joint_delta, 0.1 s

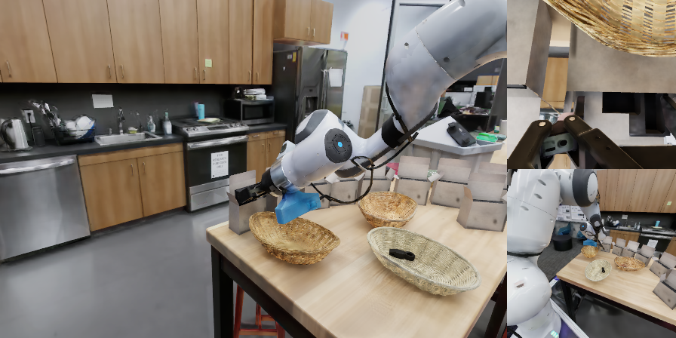R joints -7 26 17 -103 -135 176 126, 725 170 101, 79 13 -60, -19 98 -3, 72. Camera 77 516 423, 84 -45 -31, -47 -88 1

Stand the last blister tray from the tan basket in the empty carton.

R499495501495499493503490
